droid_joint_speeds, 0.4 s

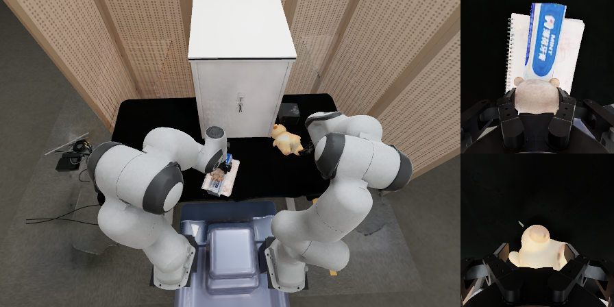R joints -30 12 11 -138 50 155 29, 508 -390 93, 32 28 -91, -66 75 0, 85. L joints -46 -3 20 -156 0 153 -64, 357 70 92, -1 -1 -100, -13 -99 1, 58. Camera -146 19 1122, 51 -1 -86, 2 -100 2

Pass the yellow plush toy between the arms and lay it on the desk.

[-0.01, 0.27, 0.11, 0.12, 0.17, 0.19, -0.12, 0.00, 0.01, 0.13, -0.01, 0.14, -0.09, -0.02, 0.08, 0.79]
